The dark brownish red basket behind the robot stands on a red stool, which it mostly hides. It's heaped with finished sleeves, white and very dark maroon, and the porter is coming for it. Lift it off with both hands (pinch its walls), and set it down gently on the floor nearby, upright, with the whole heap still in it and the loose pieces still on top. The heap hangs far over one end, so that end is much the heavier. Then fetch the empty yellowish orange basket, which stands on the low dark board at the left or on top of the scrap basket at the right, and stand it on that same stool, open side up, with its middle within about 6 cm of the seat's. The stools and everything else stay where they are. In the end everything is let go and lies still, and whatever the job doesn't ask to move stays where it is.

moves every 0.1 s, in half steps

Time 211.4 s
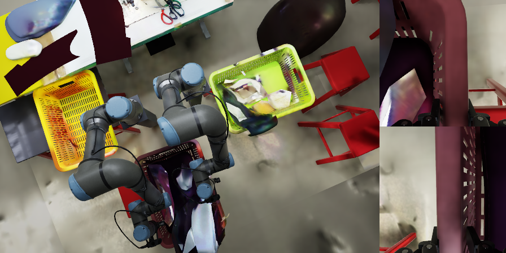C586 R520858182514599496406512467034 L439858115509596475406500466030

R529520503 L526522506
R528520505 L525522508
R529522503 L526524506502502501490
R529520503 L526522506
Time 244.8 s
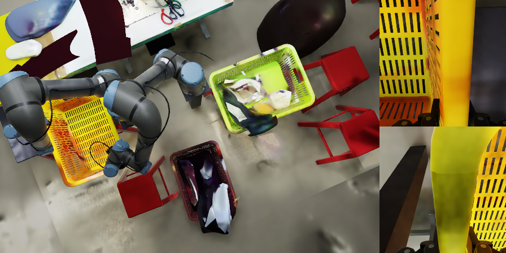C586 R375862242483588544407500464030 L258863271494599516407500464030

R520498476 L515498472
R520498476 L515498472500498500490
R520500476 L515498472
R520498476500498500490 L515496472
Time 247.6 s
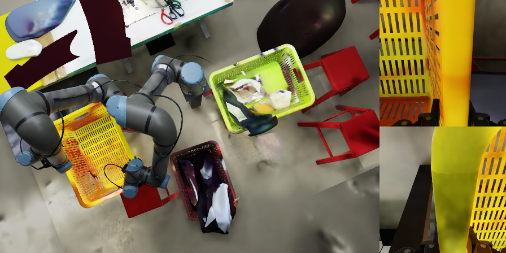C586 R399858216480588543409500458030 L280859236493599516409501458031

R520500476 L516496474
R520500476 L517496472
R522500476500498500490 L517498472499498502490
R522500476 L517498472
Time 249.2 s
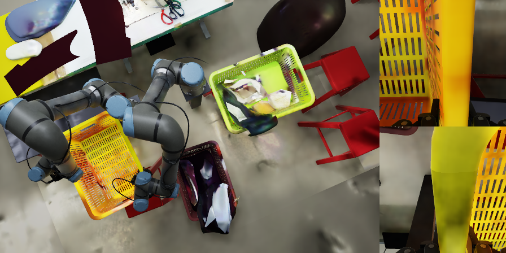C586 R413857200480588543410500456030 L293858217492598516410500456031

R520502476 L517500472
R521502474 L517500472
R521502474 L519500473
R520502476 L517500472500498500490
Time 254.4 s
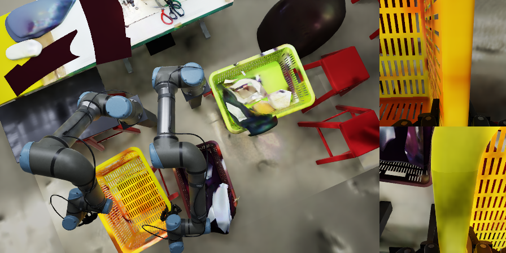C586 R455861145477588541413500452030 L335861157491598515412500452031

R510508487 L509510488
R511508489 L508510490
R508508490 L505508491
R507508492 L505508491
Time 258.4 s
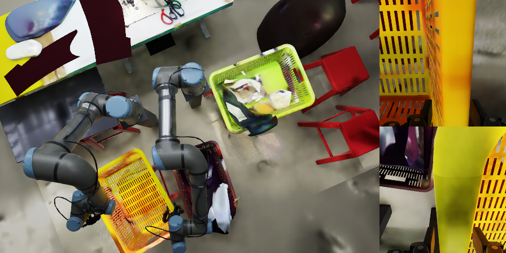C586 R458867142477588541413500451047 L337867154491598516413500451049

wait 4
R500486500 L500488500
R500474500 L500476500
R500464500 L500466500
R500464500 L499464497
R501464498 L499464497
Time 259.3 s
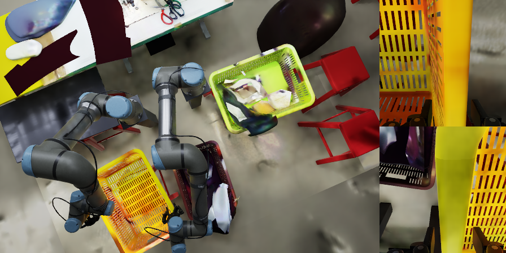C586 R458862142477588541413500451047 L337862154491598516413500451049

R501462498 L499462497
R501462498 L499462497
R501464498 L499464497
R501464498 L499466497
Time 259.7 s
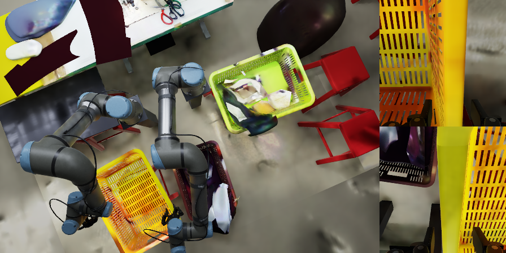C586 R458856142477588542413500451047 L337856154491598516413500451049

R501464498 L499464497
R501462498 L499462497
R501462498 L499462497
R500462500 L499462497
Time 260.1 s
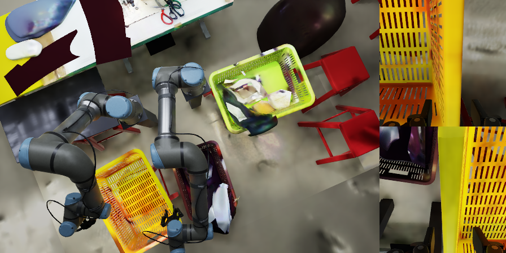C586 R458850142477588542413500451047 L337850154491598516413500451049

R500462500 L499462497
R501470498 L499470497
R501482498 L499482497
R501492498 L499492497
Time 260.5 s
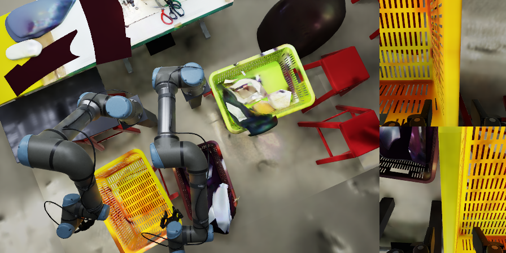C586 R458846142477588541413500451047 L337846154491598516413500451049

R500496500 L499494497
R500496500 L499496497
R500496500 L500498500
hold
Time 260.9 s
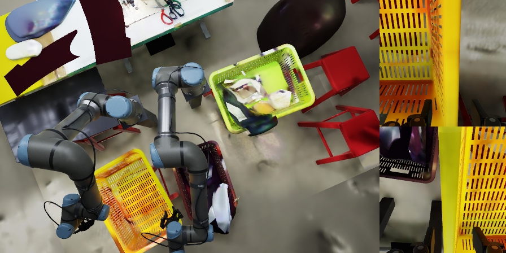C586 R458846142477588541413500451047 L337846154491598516413500451049

hold
hold
hold
hold
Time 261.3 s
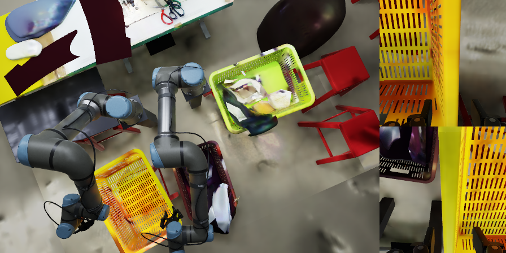C586 R458845142477588541413500451047 L337846154491598516413500451049

hold
hold
hold
hold
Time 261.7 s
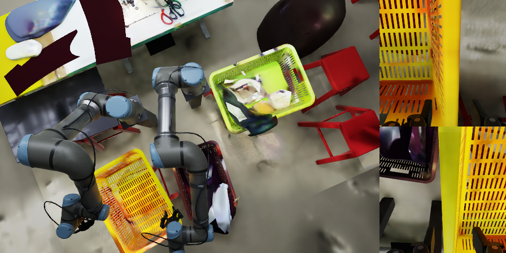C586 R458845142477588541413500451047 L337846154491598516413500451049

hold
hold
hold
hold
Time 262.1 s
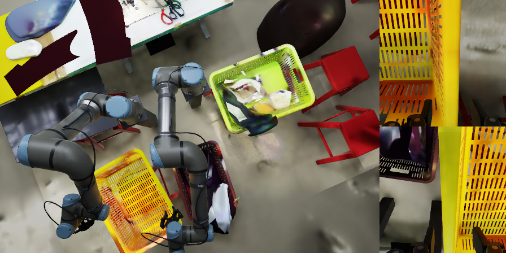C586 R458845142477588541413500451047 L337846154491598516413500451049

done
